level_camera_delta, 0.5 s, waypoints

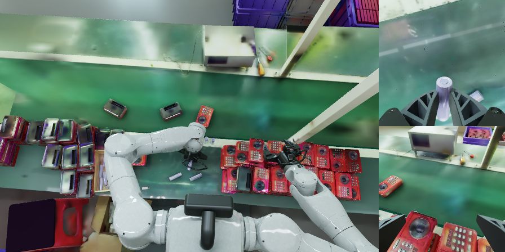R 386 1141 311, -16 58 80, 98 -1 20, 89. L 12 1310 272, -4 98 -20, 95 -2 -30, 17. Camera 1366, 0 94 33, 100 0 0

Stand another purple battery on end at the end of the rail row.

L479469562580514462483
